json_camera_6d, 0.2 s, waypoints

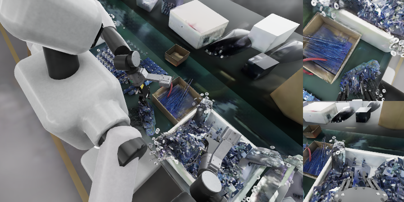R 263 149 647, 43 -36 83, 82 53 -19, 26. L -19 -2 790, 27 59 76, -32 80 -50, 34. Camera 807, 0 -51 -86
{"right": {"position": [0.263, 0.149, 0.647], "rotation": [0.373, -0.767, -0.522, 0.824, 0.533, -0.194], "gripper": 0.026}, "left": {"position": [-0.019, -0.002, 0.790], "rotation": [0.907, 0.108, -0.407, -0.322, 0.801, -0.504], "gripper": 0.034}}

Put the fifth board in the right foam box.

{"done": true}
